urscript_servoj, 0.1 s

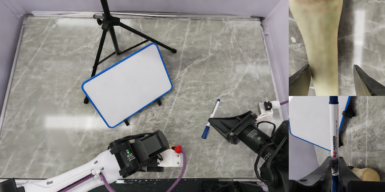R joints -10 44 26 -19 -39 54, 238 -220 161, 73 51 -46, -25 -43 -87, 9. L joints -64 99 58 -29 11 25, 136 -8 32, -2 -40 -92, -100 2 2, 56. Camera 141 8 738, 29 -1 -96, 0 -100 1
servoj([-0.1743, 0.7618, 0.4547, -0.3330, -0.6796, 0.9496]) # right
rq_move(229) # right
servoj([-1.1130, 1.7201, 1.0190, -0.5060, 0.1834, 0.4325]) # left
rq_move(88) # left

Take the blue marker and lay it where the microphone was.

servoj([-0.1531, 0.7576, 0.4533, -0.3331, -0.6599, 0.9615]) # right
rq_move(255) # right
servoj([-1.0483, 1.6092, 1.0657, -0.6389, 0.2240, 0.4033]) # left
rq_move(90) # left
